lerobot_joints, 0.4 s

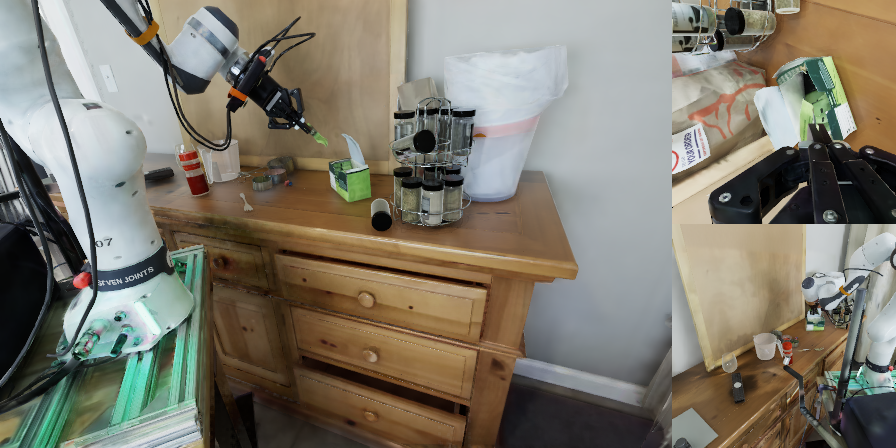R joints 34 -15 15 -146 -55 130 24, 403 265 191, 63 -30 -72, -64 33 -69, 1. Camera 201 -579 352, 26 85 -46, 94 -33 -8
{"j1.pos": 33.9, "j2.pos": -14.9, "j3.pos": 15.3, "j4.pos": -146.1, "j5.pos": -55.2, "j6.pos": 129.8, "j7.pos": 24.1, "grip.pos": 1}

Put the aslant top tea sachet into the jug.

{"j1.pos": 37.5, "j2.pos": -14.1, "j3.pos": 16.8, "j4.pos": -142.8, "j5.pos": -44.9, "j6.pos": 128.2, "j7.pos": 19.8, "grip.pos": 0}
